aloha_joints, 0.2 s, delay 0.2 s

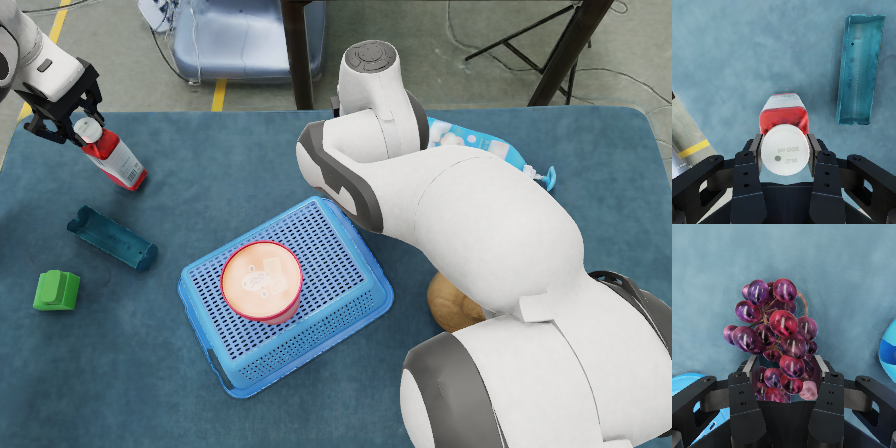R joints 10 50 5 -81 -6 131 -41, 711 -79 37, 1 0 -100, 22 -98 0, 46. L joints 34 43 -32 -75 23 112 75, 722 401 192, 1 0 -100, -87 49 0, 37. Camera 267 -50 843, 38 3 -92, 0 -100 -3
[0.586, 0.758, -0.553, -1.302, 0.407, 1.956, 1.303, 0.43, 0.166, 0.871, 0.090, -1.409, -0.097, 2.285, -0.720, 0.55]

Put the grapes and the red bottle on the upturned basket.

[0.606, 0.605, -0.613, -1.244, 0.336, 1.748, 1.317, 0.00, 0.155, 0.733, 0.105, -1.403, -0.086, 2.126, -0.731, 0.07]
